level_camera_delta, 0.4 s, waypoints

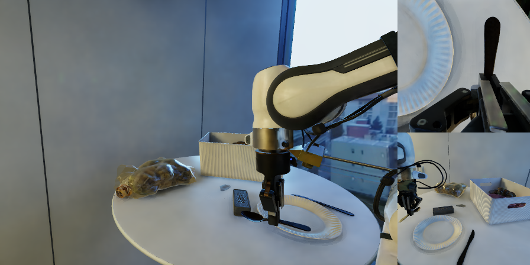R 186 270 434, 8 99 -8, -56 -3 -83, 9. Camera 338, 0 15 99, 100 -3 0

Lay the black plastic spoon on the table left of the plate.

R505547509503530495491
